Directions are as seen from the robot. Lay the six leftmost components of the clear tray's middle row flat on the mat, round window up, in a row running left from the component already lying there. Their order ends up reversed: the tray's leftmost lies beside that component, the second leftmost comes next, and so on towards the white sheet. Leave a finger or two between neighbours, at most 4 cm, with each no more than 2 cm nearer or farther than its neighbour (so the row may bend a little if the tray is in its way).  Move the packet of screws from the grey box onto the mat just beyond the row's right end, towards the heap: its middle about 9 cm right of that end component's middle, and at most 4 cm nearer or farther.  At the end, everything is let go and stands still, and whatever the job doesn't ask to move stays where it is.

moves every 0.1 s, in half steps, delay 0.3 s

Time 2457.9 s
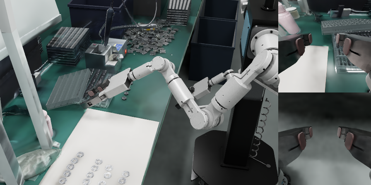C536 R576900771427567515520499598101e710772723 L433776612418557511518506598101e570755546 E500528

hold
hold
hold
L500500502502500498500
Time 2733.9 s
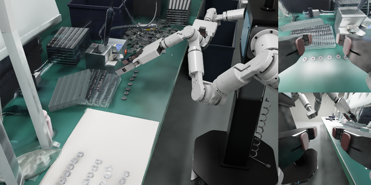C536 R592763733463514408407500537069e709742811 L475762670422559519527505596102e574746584 E500528

L484486489e476484482
L481490487502498500500
L477492486
L477492486502498500500
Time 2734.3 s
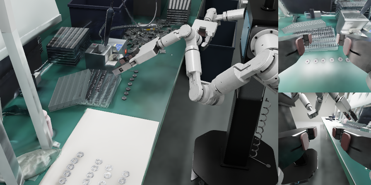C536 R592763733463514408407500537069e709742811 L471760667422559519527504596102e571744581 E500528

L477492484
L475492487502498502500
L475492487e480486481
L477494484502498500500e478482482
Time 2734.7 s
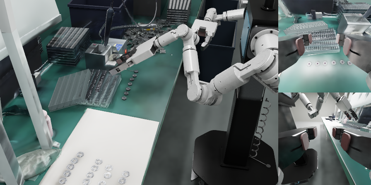C536 R592763733463514408407500537069e709742811 L467759664422559520526502597102e569743579 E500528

L477490484
L479492488502498500500
L477494486
L477494484500496500500
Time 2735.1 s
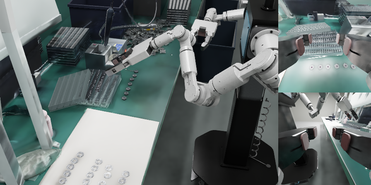C536 R592763733463514408407500537069e709742811 L462757662421559520525501597102e566741576 E500528

L477494484
L477492488502498500500e482484483
L477490488e482484479
L474492483
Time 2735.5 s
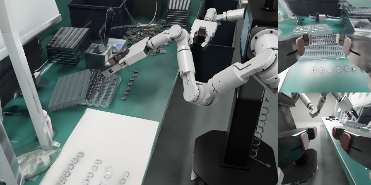C536 R592763733463514408407500537069e709742811 L457756659421559519523500597102e564739574 E500528

L479494486502498500500
L479494486
L477492488502498500500
L475492485
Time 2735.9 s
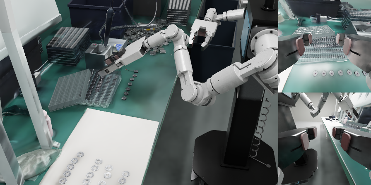C536 R592763733463514408407500537069e709742811 L452755656421559519522499597102e561737571 E500528

L475492485502498500500
L477494484
L477494486502498500500e484484483
L477494486e484482481
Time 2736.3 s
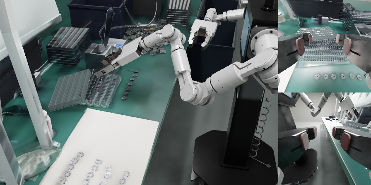C536 R592763733463514408407500537069e709742811 L448754653421559519521497598102e560736570 E500528

L477490484500496502500
L479492486
L477494486
L475494487502498500500
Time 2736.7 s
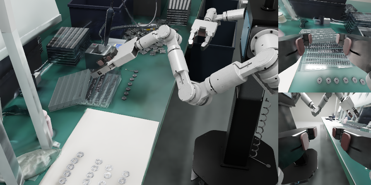C536 R592763733463514408407500537069e709742811 L443753650421559518520497598102e557733567 E500528

L479494486
L481494487e487484484
L482494489502498500500e487482484
L481492487
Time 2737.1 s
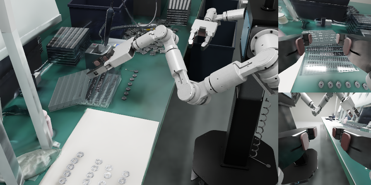C536 R592763733463514408407500537069e709742811 L438752647421559518519496598102e556731565 E500528

L484494489
L486496492
L488496492502498500500
L491496494
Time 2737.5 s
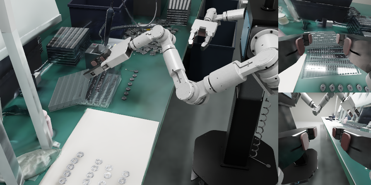C536 R592763733463514408407500537069e709742811 L435751645421559518518495598102e554730563 E500528

L493496495
L493496495
L491496496
L491496496
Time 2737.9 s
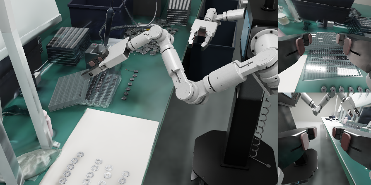C536 R592763733463514408407500537069e709742811 L433751644421559517517494598102e554729563 E500528

L493498495
L495498495
L495496497e493488493
L493496497502498500500e493488493
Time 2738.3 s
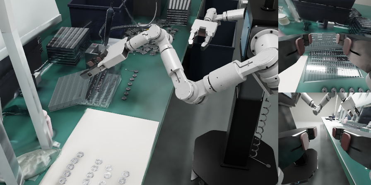C536 R592763733463514408407500537069e709742811 L431751643421559517517494598102e553728562 E500528

L493496495
L495498497
L495498497
L495498497
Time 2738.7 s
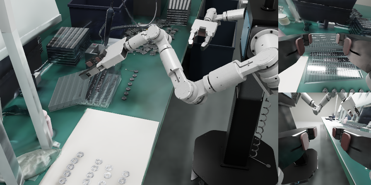C536 R592763733463514408407500537069e709742811 L430750642421559517517494598102e553727561 E500528

L495496497
L495496497
L495498497
L495498497
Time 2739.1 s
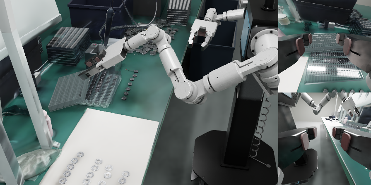C536 R592763733463514408407500537069e709742811 L429750642421559517517494598102e552727561 E500528

L496496499
L496496499
hold
hold
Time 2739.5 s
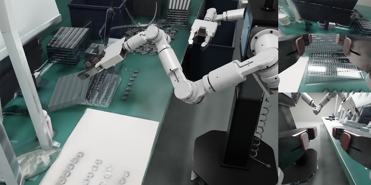C536 R592763733463514408407500537069e709742811 L428750641421559517517493598102e552726560 E500528

hold
L506504491500502500479
L510508480500508500479
L510508478498510502500
L509510472498508502500
L511512473498508500500
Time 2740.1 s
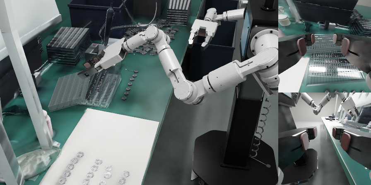C536 R592763733463514408407500538069e709742811 L429750640421559519520494598076e552727557 E500528

L511512475498510500500
L506508480498506500500
L506508478500506500478
L510508478500510500480
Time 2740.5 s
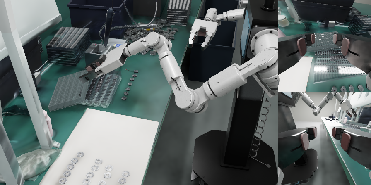C536 R592763733463514408407500538069e710742811 L431753633422558524527496596078e553732547 E500528

L509510474498508502500
L509512472498508502500
L511514473498510500500
L509512474498508500500
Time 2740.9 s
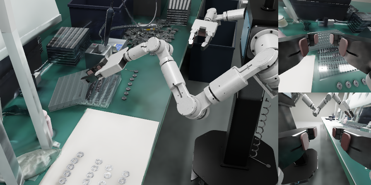C536 R592763733463514408407500538069e709742811 L433754630423558528532497595055e554734539 E500528

L506506480498506500500
L507506482498506500478
L510508478500508500479
L511512473500510500500
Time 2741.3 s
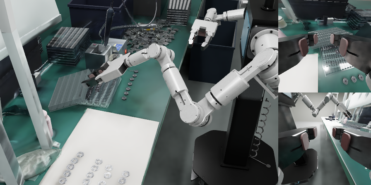C536 R592763733463514408407500537069e710742811 L435757625425558532538498592057e557736530 E500528

L509512474498510502505
L509512474498510502500
L511512473498508500500
L504508481
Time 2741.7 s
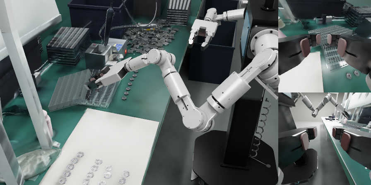C536 R592763733463514408407500538069e709742811 L437759620428557538546499589037e559737521 E500528

L504512487498504500484
L506518487498508500486e511494463
L506522480498508500500e514494458
L506522478498506500500
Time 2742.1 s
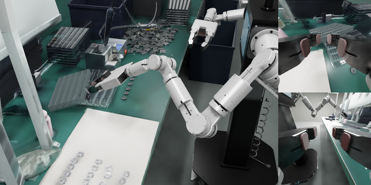C536 R592763733463514408407500537069e709742811 L439761617429557541550500587022e562737515 E500528

L506524480500506500500
L504514487
L500516492
L500520500
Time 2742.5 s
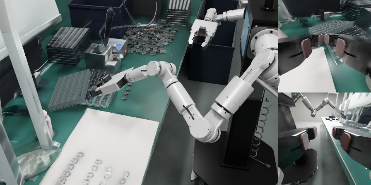C536 R592763733463514408407500537069e709742811 L440766613431558544555501584019e564737508 E500528

L500524500
L500520500e505500493
L500518500e502498491
L500516498
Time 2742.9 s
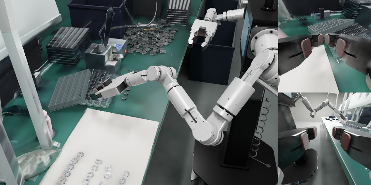C536 R592763733463514408407500537069e709742811 L440769613431557545555501583020e566739506 E500528

L500516498
L500514500
L500512500
L500510500
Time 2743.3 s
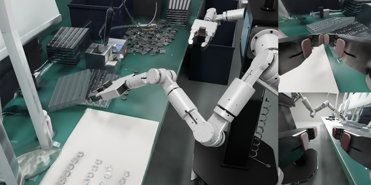C536 R592763733463514408407500537069e709742811 L440773613431557545555501583018e567740506 E500528

L500510500
L500508500
L500506500500500500496
L500506500e498492492
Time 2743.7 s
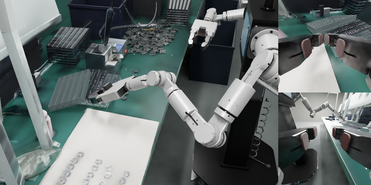C536 R592763733463514408407500537069e709742811 L440775613431557545555501583020e568740506 E500528

L500506500500500500507e498490492
L498506498
L498504500
L500504500
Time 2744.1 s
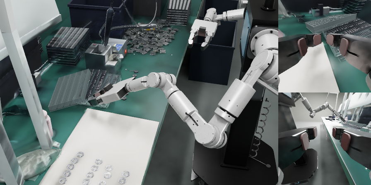C536 R592763733463514408407500537069e709742811 L441777613432557545556501583015e568740505 E500528

L500504500
L500506500
L500506500
L500504500
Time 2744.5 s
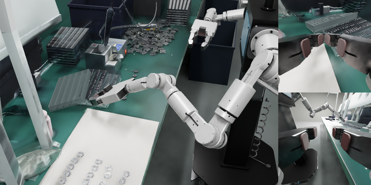C536 R592763733463514408407500537069e709742811 L440777613431557545556501583014e568740505 E500528

L500504500
L498504502e497492494
L500506502e497490493
L502506498
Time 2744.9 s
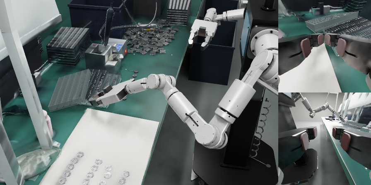C536 R592763733463514408407500537069e709742811 L440778613431557545555501583014e569740505 E500528

hold
hold
hold
hold
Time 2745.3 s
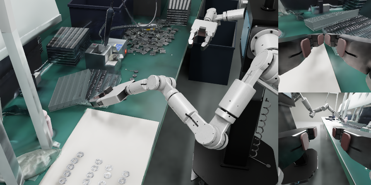C536 R592763733463514408407500537069e709742811 L441780614432557545556501583014e568740504 E500528

L499498506
L500498510
L500500510
L502500508
L501498506
L502498508
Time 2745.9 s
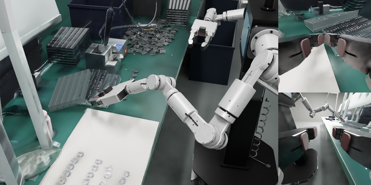C536 R592763733463514408407500537069e709742811 L440780615431557545556501583014e568740505 E500528

L502498510
L501498506e495490497
L501500506e495488495
L501500504
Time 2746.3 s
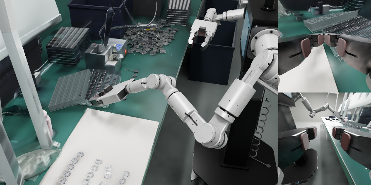C536 R592763733463514408407500537069e709742811 L440780616431557545555501583014e568740506 E500528

L501498504
L501500504
hold
L501500504
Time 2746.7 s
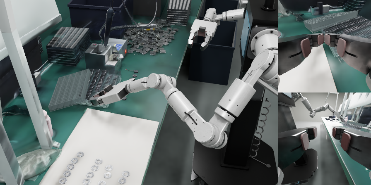C536 R591763733463514408407500537069e709742811 L440780616431557545555502583014e567739506 E500528

L501498506
L501498506
L501500506
L501500504
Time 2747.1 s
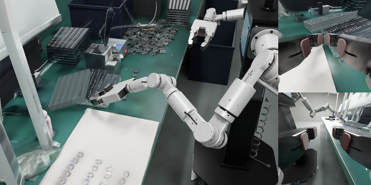C536 R591763733464514408407500537069e708742811 L441779617431557545555502583014e567740506 E500528

L501500504e495490495
L501500506e495490497
L501500504
L501500504
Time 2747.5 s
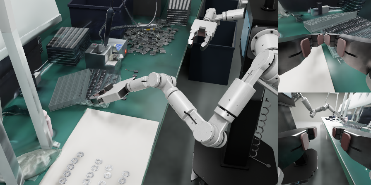C536 R591763733464514408407500537069e708742811 L441779618431557544555501584014e567739507 E500528

hold
hold
hold
hold
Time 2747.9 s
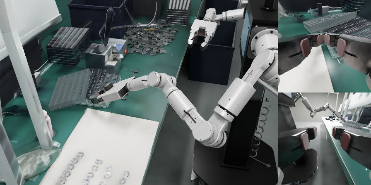C536 R591763733464514408407500537069e708742811 L440779618430556544555502584014e566738507 E500528

L502500502
L503500504
L503500506
L501500506
L501500506
L503498506
L501500504
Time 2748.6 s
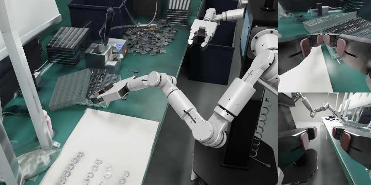C536 R591763733464514408407500537069e708742811 L441778619430556544555502584014e566739507 E500528

L501500506
L503500507
L503500504
L501500504
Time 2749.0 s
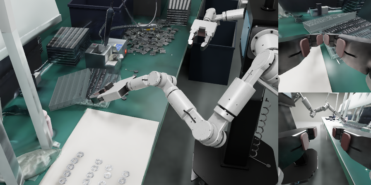C536 R591763733464514408407500537069e708742811 L441778620430556544555502584014e566739508 E500528

L501500506
L503500504
hold
hold
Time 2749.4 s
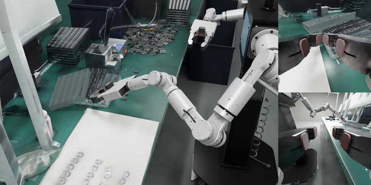C536 R591763733464514408407500537069e708742811 L441778621430556544555502584014e566739508 E500528

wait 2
L498500488
L496500478
L497500472
L494498471
L492498471
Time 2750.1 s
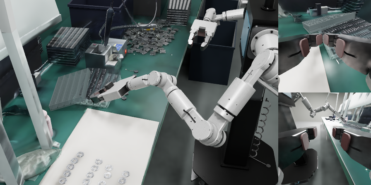C536 R591763733464514408407500537069e708742811 L441780619431557545555501584014e566739507 E500528

L494498471
L494496471
L492496471
L489496474e499476476
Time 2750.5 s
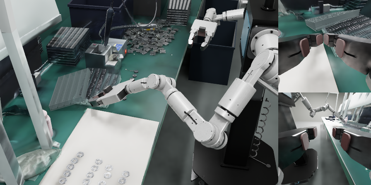C536 R591763733463514408407500537069e709742811 L440780613431557544555501584014e567736502 E500528

L489496474e497474476
L488494472
L488494472
L488494472
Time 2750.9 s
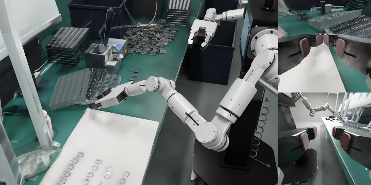C536 R591763733463514408407500537069e709742811 L439779609431557545555501583014e568734498 E500528

L488496472
L483496477
L478496482
L476494482
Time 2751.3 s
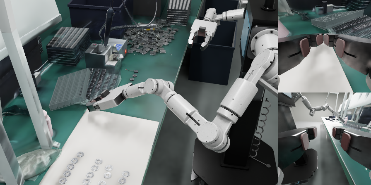C536 R591763733463514408407500537069e709742811 L437779603432557545555501583014e568730495 E500528

L476494482
L476494482
L476494482
L479496484
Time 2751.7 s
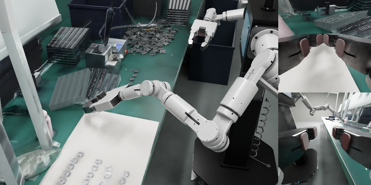C536 R591763733463514408407500537069e709742811 L432779599431557545555501583014e567728494 E500528

L478496492
L473496499
L471496499
L471496499
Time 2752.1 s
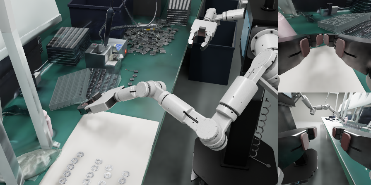C536 R591763733463514408407500537069e709742811 L427778595431557544555501584014e565725494 E500528

L471496499
L471496499
L472496501
L484496501
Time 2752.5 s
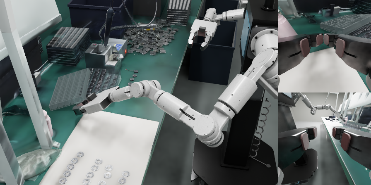C536 R591763733463514408407500537069e709742811 L421778595431557545555501584014e563723497 E500528

L484496503
L476498503
L472498503
L473498505
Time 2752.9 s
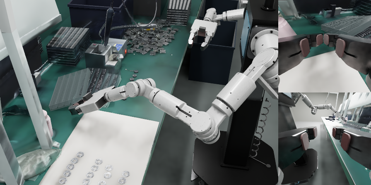C536 R592763733463514408407500537069e709742811 L416778596431557545555501584014e560722500 E500528

L473498505
L473496505
L473496505
L473498507
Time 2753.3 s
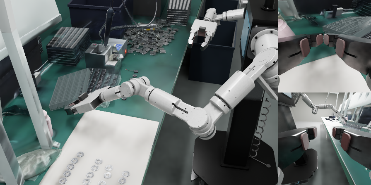C536 R592763733463514408407500537069e709742811 L410778597431557545555501584014e557720506 E500528

L475498509
L478498510
L480498510e490500531
L483500507e491502528
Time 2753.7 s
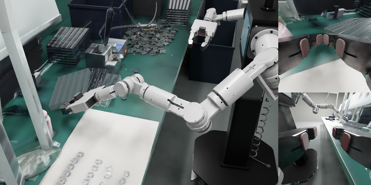C536 R592763733463514408407500537069e709742811 L405778598431557545555501584014e554718510 E500528

L486498511
L485498507
L487498507
L489498506
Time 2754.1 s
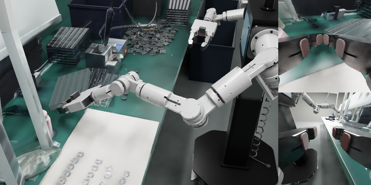C536 R592763733463514408407500537069e709742811 L401779600431557545555501583014e552717516 E500528

L489498506
L489498504
L491498504
L493498503
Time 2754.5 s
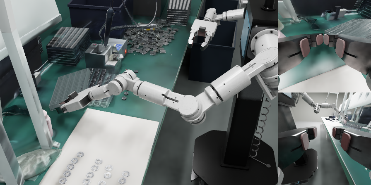C536 R592763733463514408407500537069e709742811 L399779601431558545555501583014e550716520 E500528

L494498503
L494498503
L494498503
L494500503
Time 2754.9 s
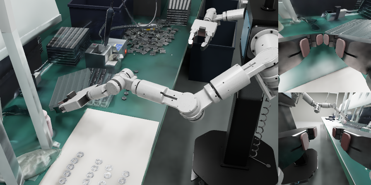C536 R592763733463514408407500537069e709742811 L397779602431557545555501583014e549715522 E500528

L494500503
L494498503
L494498503
L494498503e499506515
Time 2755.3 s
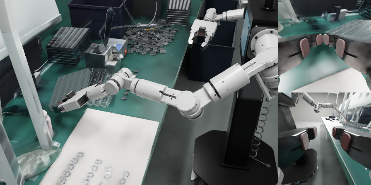C536 R592763733463514408407500537069e709742811 L396779602431557545555501583014e549715524 E500528

L496498503e499506515
L497498505
L496500503
L494500503
